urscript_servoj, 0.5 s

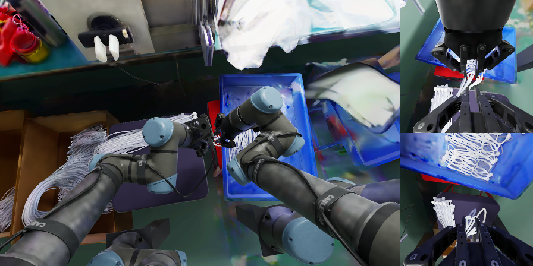R joints -59 -95 -141 -23 111 115, 361 -101 -47, -5 38 -93, -99 -14 -1, 26. L joints -102 -97 -139 -24 65 68, 355 -58 -39, 6 -47 -88, -99 -13 0, 17. Camera 166 -4 752, 27 -4 -96, -16 -99 0
servoj([-1.0381, -1.6643, -2.4668, -0.3975, 1.9433, 1.9986]) # right
rq_move(181) # right
servoj([-1.7756, -1.6940, -2.4206, -0.4128, 1.1360, 1.1822]) # left
rq_move(206) # left

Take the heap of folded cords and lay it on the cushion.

servoj([-1.1051, -1.6345, -2.3869, -0.6246, 1.9769, 1.7011]) # right
rq_move(41) # right
servoj([-1.7756, -1.6940, -2.4206, -0.4151, 1.1381, 1.1822]) # left
rq_move(254) # left
